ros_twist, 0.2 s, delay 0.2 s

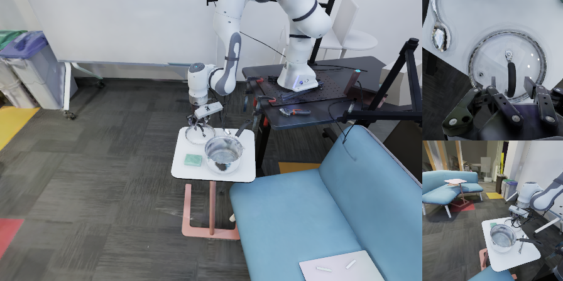R 548 130 60, -1 0 -100, 94 35 -1, 50. Camera 662 1035 873, -13 -69 -71, -98 19 0

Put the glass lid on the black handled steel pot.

twist: {linear: {x: 0.002, y: 0.001, z: 0.001}, angular: {x: 0.00, y: 0.00, z: 0.00}}
gripper: {position: 0.046}
